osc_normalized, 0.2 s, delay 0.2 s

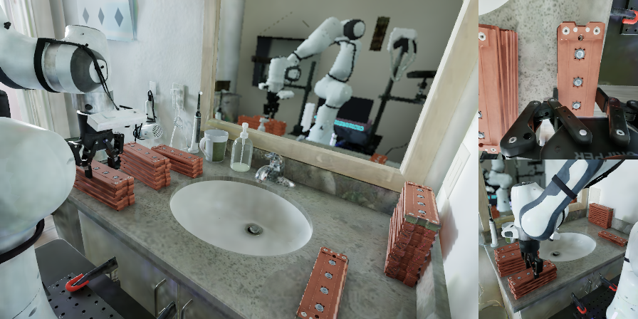R 302 240 74, 0 1 -100, -100 -3 0, 61. Camera -44 -374 401, 81 45 -38, 52 -85 11

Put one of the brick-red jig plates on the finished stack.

[0.008, -0.112, 0.088, 0.000, 0.000, 0.000, 0.53]
